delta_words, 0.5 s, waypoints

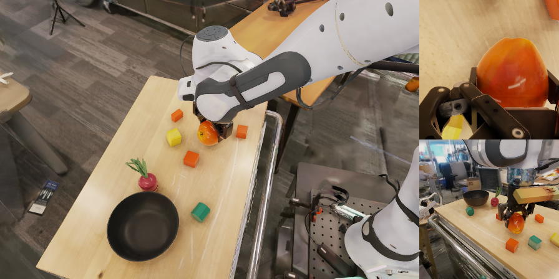R 7 690 524, 0 100 0, 71 0 -71, 72. Camera 722, 0 81 59, 100 0 0

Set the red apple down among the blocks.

R left 2 up 1 near 1 tipaway 0 close 34
